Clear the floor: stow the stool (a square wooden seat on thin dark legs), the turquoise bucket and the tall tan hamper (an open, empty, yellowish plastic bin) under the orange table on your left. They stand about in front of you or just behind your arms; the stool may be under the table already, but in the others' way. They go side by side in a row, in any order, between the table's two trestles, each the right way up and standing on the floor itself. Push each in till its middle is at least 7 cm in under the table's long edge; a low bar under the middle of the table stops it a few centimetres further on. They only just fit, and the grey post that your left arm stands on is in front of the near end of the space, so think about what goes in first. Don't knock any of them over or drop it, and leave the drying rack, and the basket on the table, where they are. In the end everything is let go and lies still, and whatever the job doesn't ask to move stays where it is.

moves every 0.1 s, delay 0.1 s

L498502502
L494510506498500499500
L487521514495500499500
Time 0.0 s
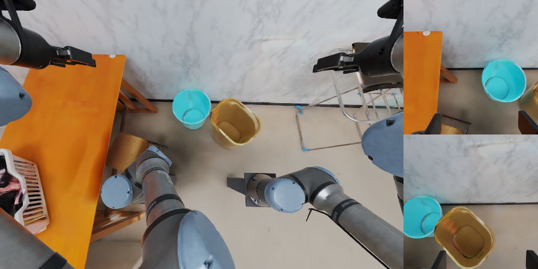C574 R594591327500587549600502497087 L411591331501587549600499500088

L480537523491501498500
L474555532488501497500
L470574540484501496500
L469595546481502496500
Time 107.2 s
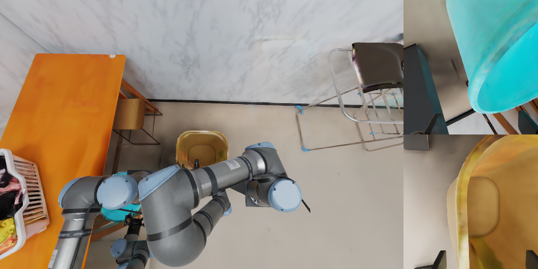C574 R494762264501595530506470595087 L387789190488566575409463518087

R521505559494540508500
R529506571493548509500
R538506579493554510500
R547506586493560512500
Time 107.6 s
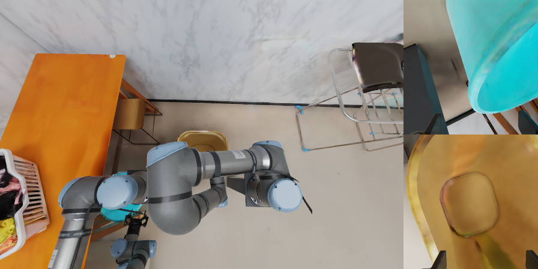C574 R499763278504597524540476589087 L387789190488566575409463518087

R556506590493564513500
R565505591494567514500
R574505590494569514500
R582504586495569514500
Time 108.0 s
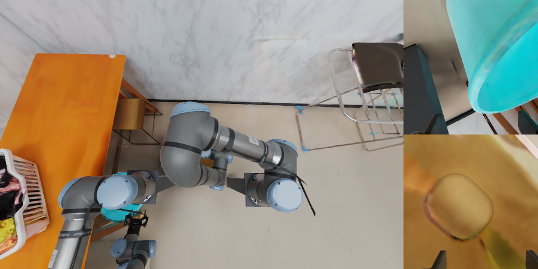C574 R512764300504599516582487556087 L387789190488566575409463518087

R588503581496568514500
R592502574497566514500
R593501565498562514500
R591501555498558513500
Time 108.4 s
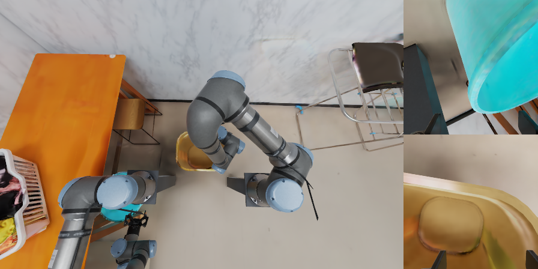C574 R532765319500599511600500504087 L387789190488566575409463518087

R585500545499552512500
R576500536499544510500
R563500527500536508500
R547500518500526506500
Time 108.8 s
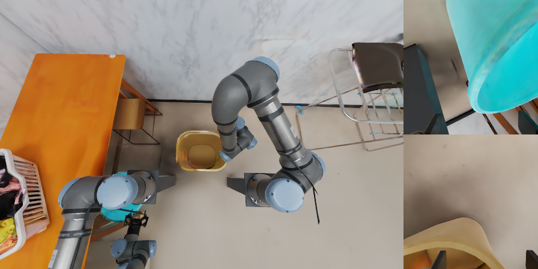C574 R552764330495599511592509463087 L387789190488566575409463518087

R531501511500517504500
R519501506500510502500
R510501503500505501500
R505501501
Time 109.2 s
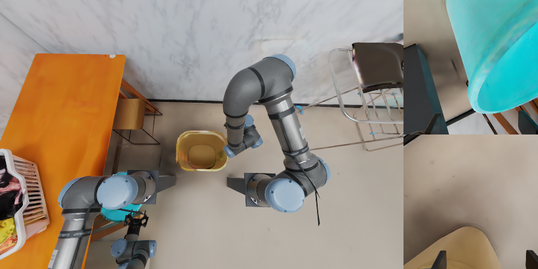C574 R559764333494599512586512451087 L387789190488566575409463518087

R503501500
R502501500
hold
hold
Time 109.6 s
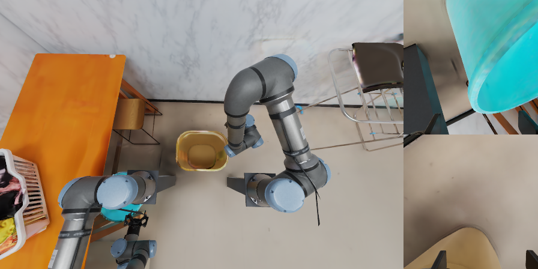C574 R559764333494599512586512450087 L387789190488566575409463518087

R500504499499501501500
R499513496497503503500
R497527492493507507500
R495543487489511512500
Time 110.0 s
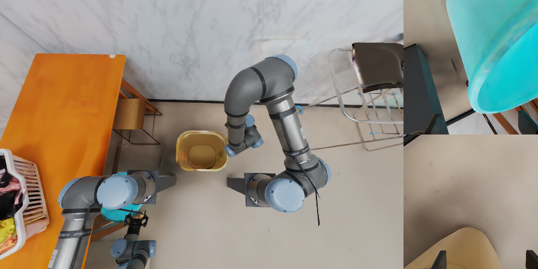C574 R559766332492599511585512448087 L387789190488566575409463518087

R494558480485516518500
R492571474481521523500
R492580467477526527500
R491584461475529531500
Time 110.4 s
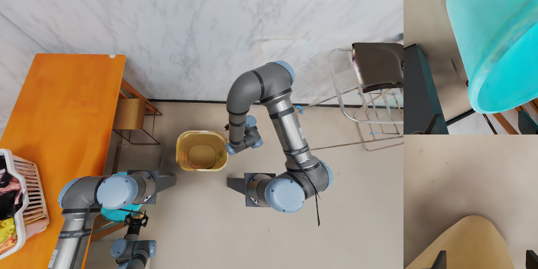C574 R558781328478598500574517435087 L387789190488566575409463518087

R491584455473532534500
R490580451473534537500
R491573448473535538500
R491564446474535539500
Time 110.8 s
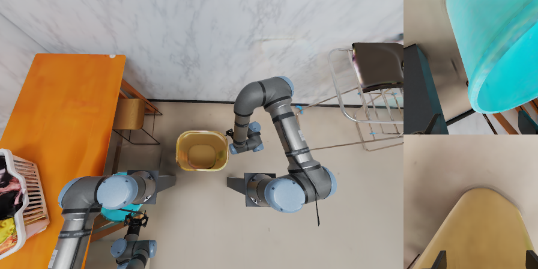C574 R556801317450586489548518414087 L387789190488566575409463518087

R492554446476534539500
R493543447478532537500
R494533451481530535500
R495523456484526530500
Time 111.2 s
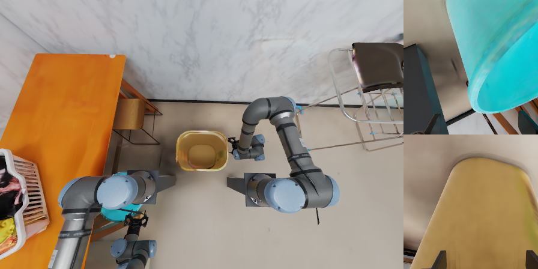C574 R554814304423563493518510402087 L387789190488566575409463518087

R496516464487521525500
R497509473491515519500
R498505483494509512500
R499502490497505507500
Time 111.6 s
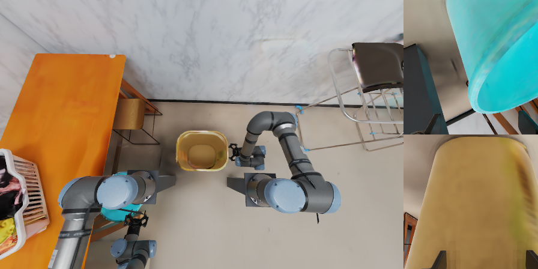C574 R553818296411546501500502400087 L387789190488566575409463518087

R500501495498503504500
R500501498
hold
hold
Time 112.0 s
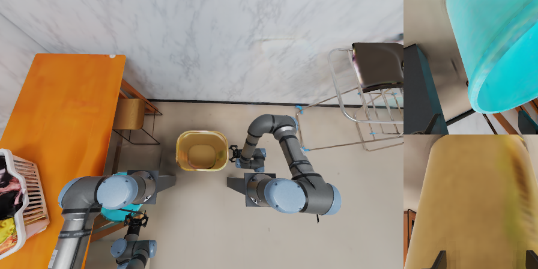C574 R553818295410544503497500400087 L387789190488566575409463518087

hold
hold
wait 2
R494499501
R488499501
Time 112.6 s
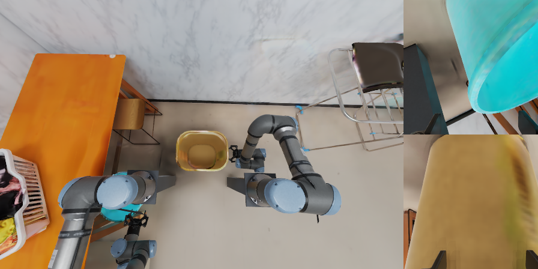C574 R553818295410543503497500400087 L387789190488566575409463518087

R482500501500499499500
R478500501
R479500501
R479500501500498500500
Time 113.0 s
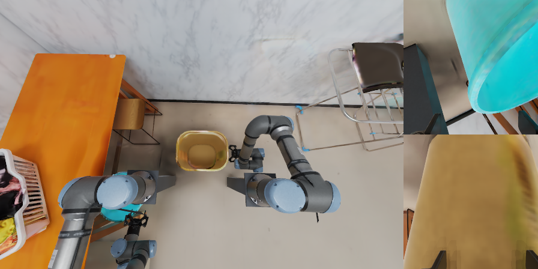C574 R549818295410544502497499400087 L387789190488566575409463518087

R478500501
R477500501
R476500501
R479500501
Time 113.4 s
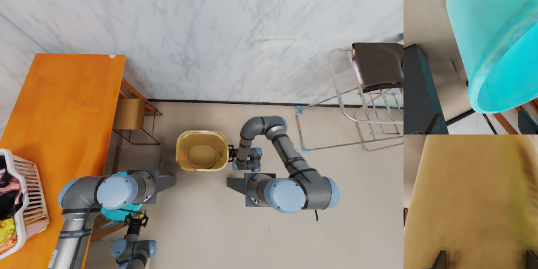C574 R543818296410544501499499400087 L387789190488566575409463518087

R478500501
R478500501500499500500
R477500501
R476500501
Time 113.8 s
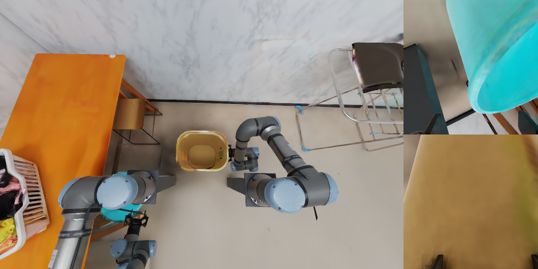C574 R538818296410544501499499400087 L387789190488566575409463518087

R475500501501498500500
R475500501
R475500501
R478500500
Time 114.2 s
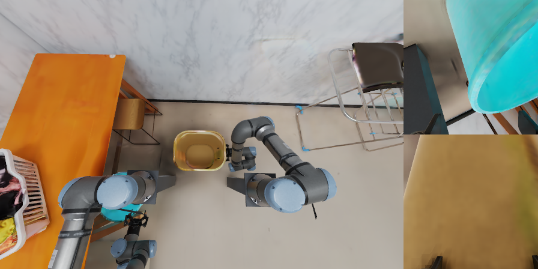C574 R532818296410544500500500400087 L387789190488566575409463518087

R478500500
R478500500
R477500500
R476500501500499500500
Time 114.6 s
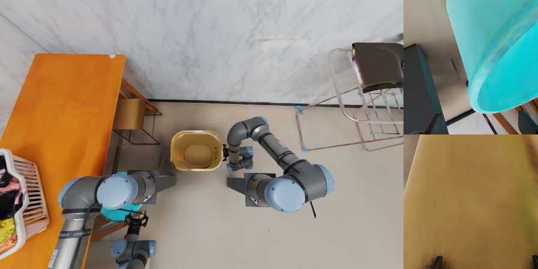C574 R527818296410544499501500400087 L387789190488566575409463518087

R475499501
R475499501
R474499500
R478500500
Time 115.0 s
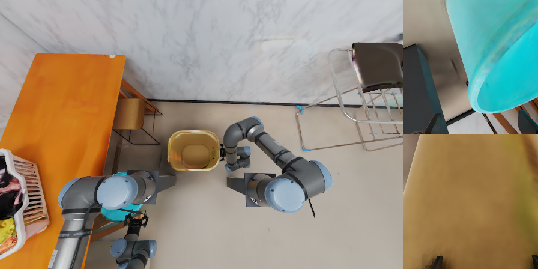C574 R521818297410544499501500400087 L387789190488566575409463518087

R478500500
R478500500500499500500
R477500500
R476500500
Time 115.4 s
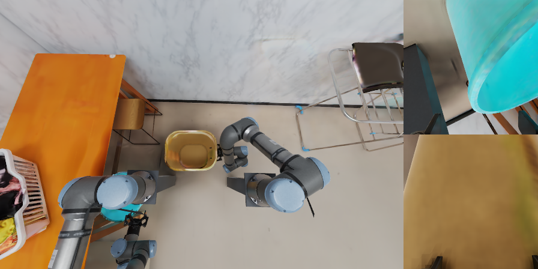C574 R516818297410544498502500400087 L387789190488566575409463518087

R475500500
R474500500
R474499500
R478499500
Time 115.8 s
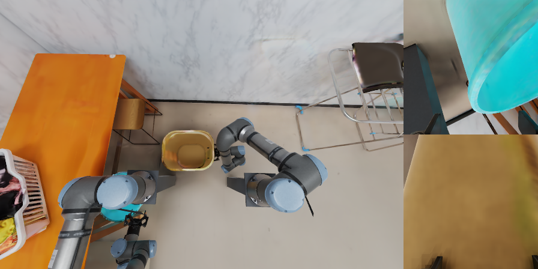C574 R510818297410544498502499400087 L387789190488566575409463518087

R478499500500499500500
R478499500
R476500500
R475499500
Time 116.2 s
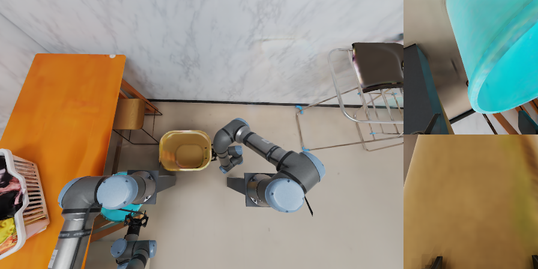C574 R505818296410544497503499400087 L387789190488566575409463518087

R474499501
R473498501
R473498501
R476498501
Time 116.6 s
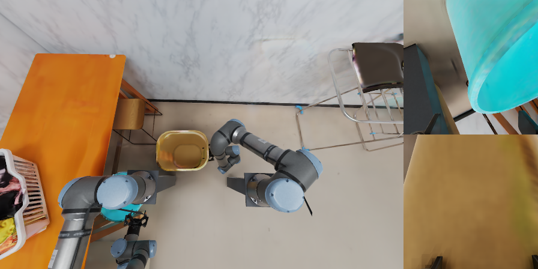C574 R499818296410544497503499400087 L387789190488566575409463518087

R476498501
R476498501
R475499501501499500500
R474499500
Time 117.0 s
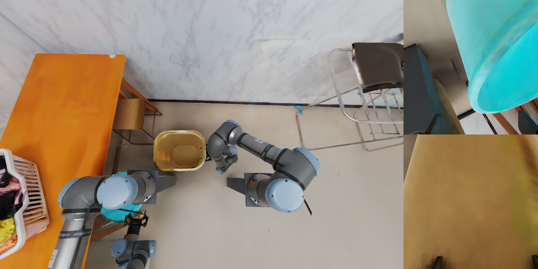C574 R494818296410544497503499400087 L387789190488566575409463518087

R474499500
R473499500501499499500
R473498500
R476498500
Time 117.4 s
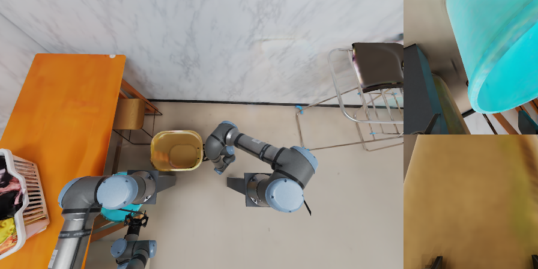C574 R488819296411545496504500400087 L387789190488566575409463518087

R476498500
R476498500
R475499500500500499500
R474499500
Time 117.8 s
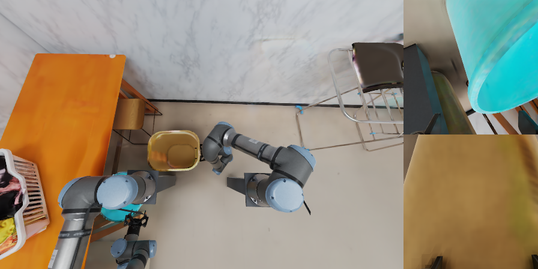C574 R483818296411545496504500400087 L387789190488566575409463518087

R473499500
R473498500
R473498500
R476498500
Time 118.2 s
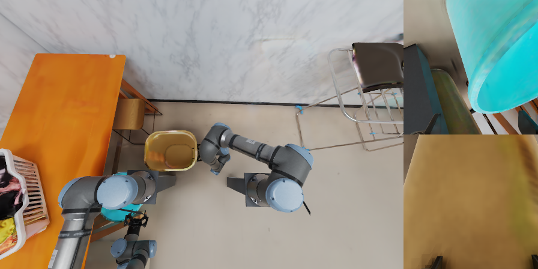C574 R477819295411546496504499400087 L387789190488566575409463518087

R476498500500501499500
R476498500
R475498500
R474498500
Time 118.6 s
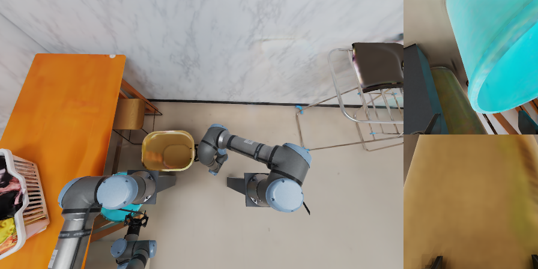C574 R472819295412547497503499400087 L387789190488566575409463518087

R473498499
R473499499
R472499499501500499500
R476499499
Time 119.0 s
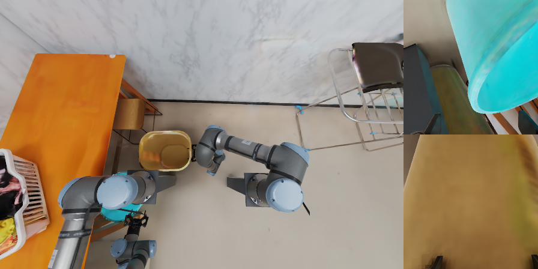C574 R466819295412547497503499400087 L387789190488566575409463518087

R476498500
R476498499
R475498499500501500500
R473498499
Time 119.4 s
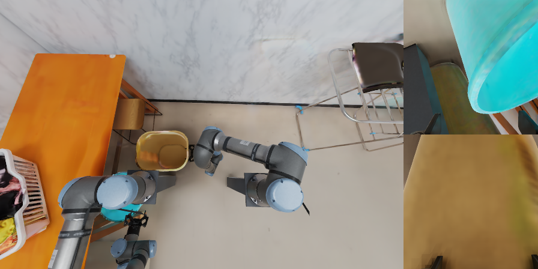C574 R461819295412548497503500400087 L387789190488566575409463518087

R473498499
R472498499500501499500
R472498499
R476498499
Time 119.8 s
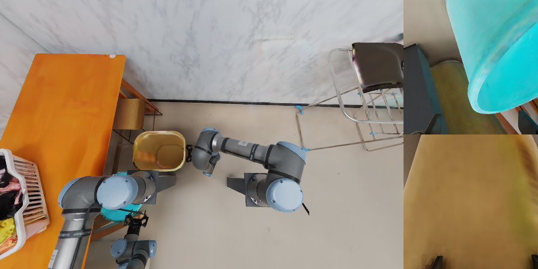C574 R455819294413549498502499400087 L387789190488566575409463518087

R476498500
R476498499
R474498499501501500500
R473498499
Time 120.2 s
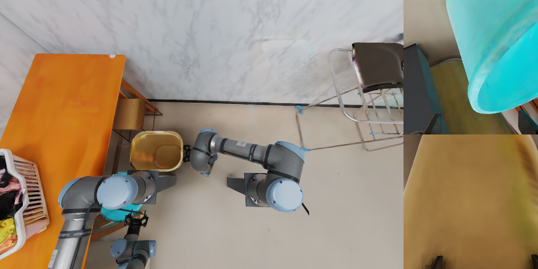C574 R450819294413549498502499400087 L387789190488566575409463518087

R473498499501501499500
R472498499
R472498499
R476497499
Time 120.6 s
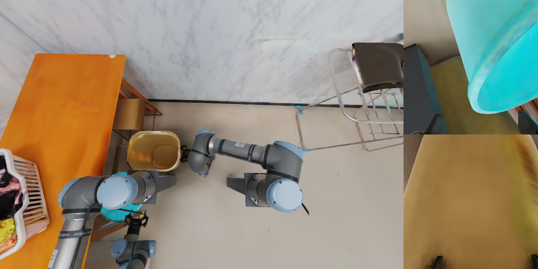C574 R444819294414550499501500400087 L387789190488566575409463518087

R476497499500501500500
R476497499
R474498500
R473498500500501499500
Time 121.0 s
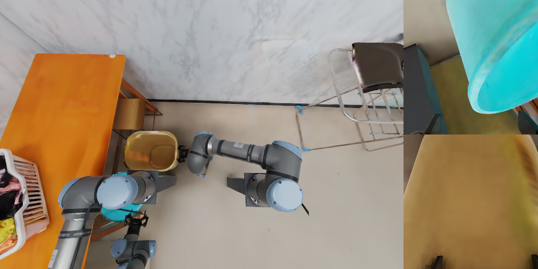C574 R439819293414551500500500400087 L387789190488566575409463518087

R472498500
R472498500
R472497499
R476497499
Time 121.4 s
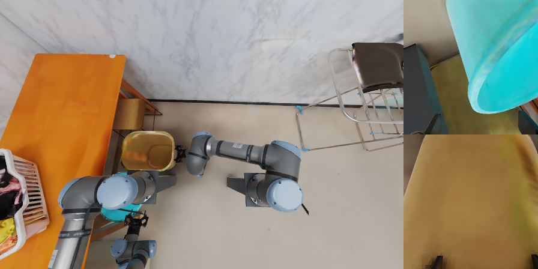C574 R433819293414551500500500400087 L387789190488566575409463518087

R476497500
R475497500
R474498500500500499500
R473498500
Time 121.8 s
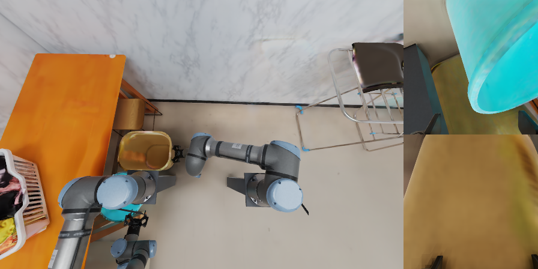C574 R428819293414552500499500400087 L387789190488566575409463518087

R472498500
R472497500
R472497500
R476497500
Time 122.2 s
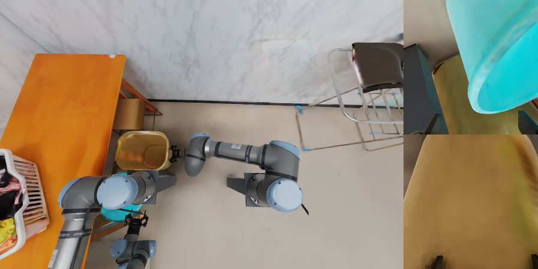C574 R422819293415553500499499400087 L387789190488566575409463518087

R476497500
R475497500500500499500
R474497500
R473498500
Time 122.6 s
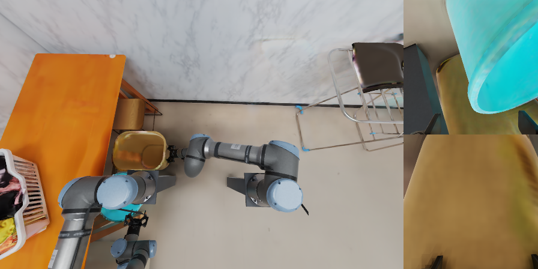C574 R417819293415553500499499400087 L387789190488566575409463518087

R472497500
R472497501
R472497500
R476498500
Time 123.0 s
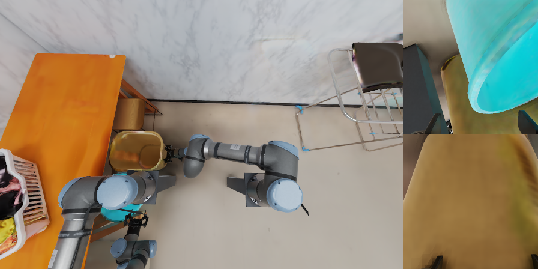C574 R410819294416554500499499400087 L387789190488566575409463518087

R477499500501500499500
R478500500
R477500500
R476500500
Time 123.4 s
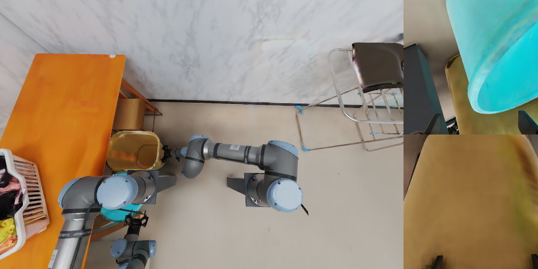C574 R405819294416554501499500400087 L387789190488566575409463518087

R475500499
R475500499
R475500499500500499500
R478499499
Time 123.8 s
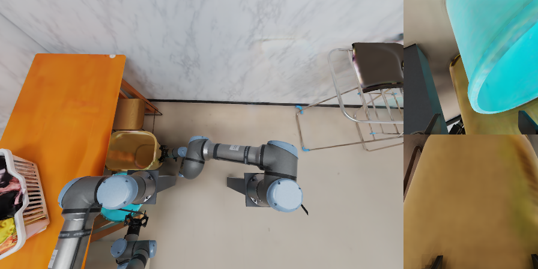C574 R399819294416554501499500400087 L387789190488566575409463518087

R479499499
R481500499
R482500499
R483500500
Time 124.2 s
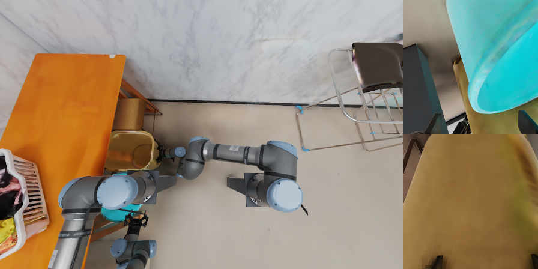C574 R394819294417555501499500400087 L387789190488566575409463518087

R485500500
R486500500
R488500499
R489500499
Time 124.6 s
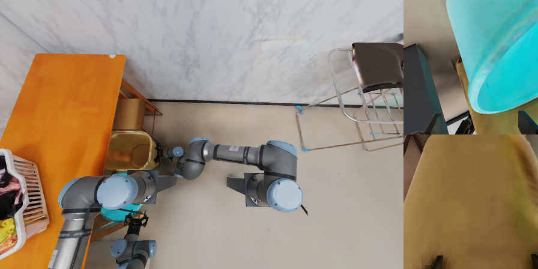C574 R391819294417555501499500400087 L387789190488566575409463518087

R490500499
R491499499
R491499499500500499500
R492500499
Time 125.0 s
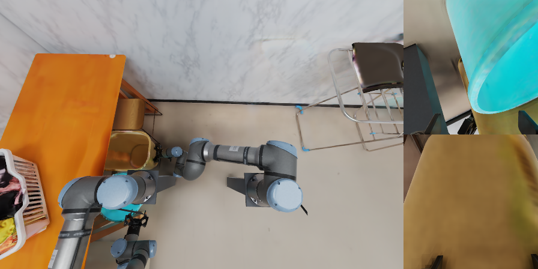C574 R388819294417555501499500400087 L387789190488566575409463518087

R493500499
R493499499
R494499499
R495500499
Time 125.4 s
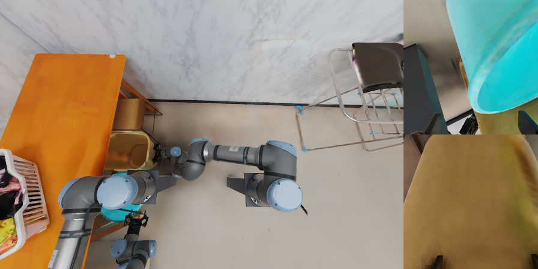C574 R387819294417556501499500400087 L387789190488566575409463518087

R495500499
R495500499
R495500499
R495500500
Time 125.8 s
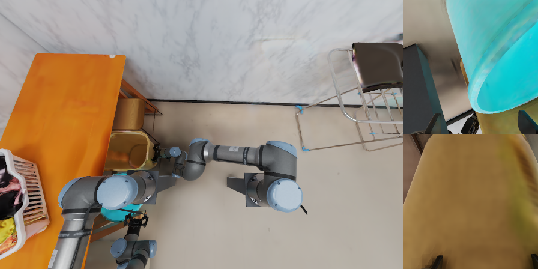C574 R386819294417556501499500400087 L387789190488566575409463518087

R495500500
R495500500
R495500499
R495499499
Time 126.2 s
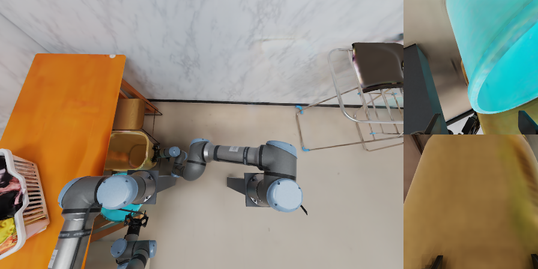C574 R385819294417556501499500400087 L387789190488566575409463518087

R496499499
R497499499
hold
hold
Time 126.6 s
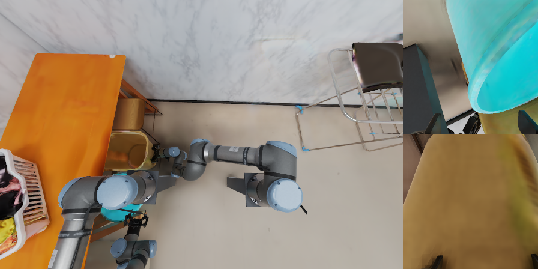C574 R384819294417556501499500400087 L387789190488566575409463518087

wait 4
R504500501
R513498505
R527495509
R543488515
R558480519
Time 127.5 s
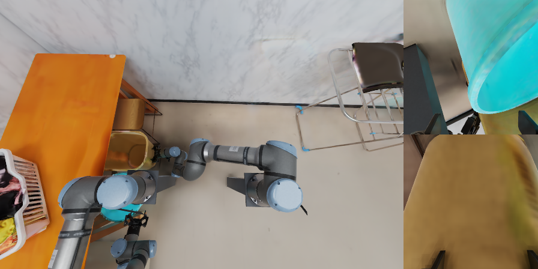C574 R388818295417556500499500400087 L387789190488566575409463518087

R571472519
R579464518
R580459515
R573459511
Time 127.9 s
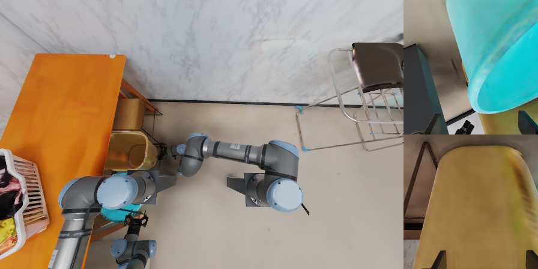C574 R405812299417556500499500400087 L387789190488566575409463518087

R557465508
R538475505
R523484504
R512491503
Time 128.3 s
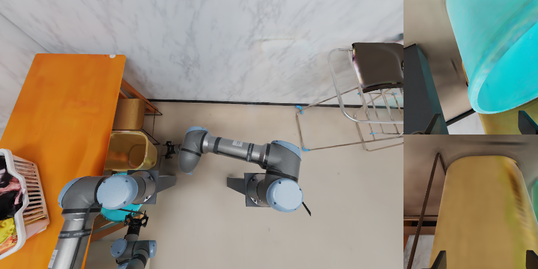C574 R418805300417556500499500400087 L387789190488566575409463518087

R506494502
R502496502
R501497502
R500498502
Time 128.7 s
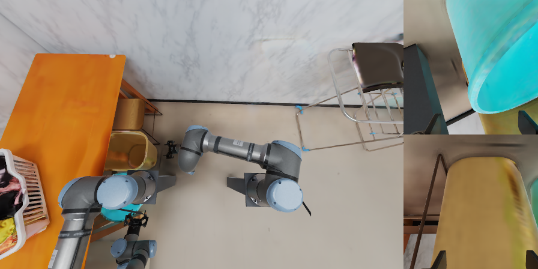C574 R419804300417556500499500400087 L387789190488566575409463518087

hold
hold
hold
hold
